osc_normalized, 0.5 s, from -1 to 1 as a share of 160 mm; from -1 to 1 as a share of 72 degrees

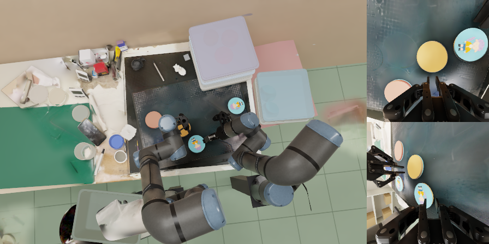R 303 5 34, -12 62 -78, 14 -77 -63, 28. L 374 187 33, 0 0 -100, -96 -29 0, 21. Camera 177 140 1418, 17 -2 -98, -16 -99 -1

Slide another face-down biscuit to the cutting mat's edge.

[0.001, -0.012, 0.033, -0.043, 0.228, -0.292, 0.37, 0.034, -0.082, -0.039, 0.000, 0.000, -0.015, 0.53]
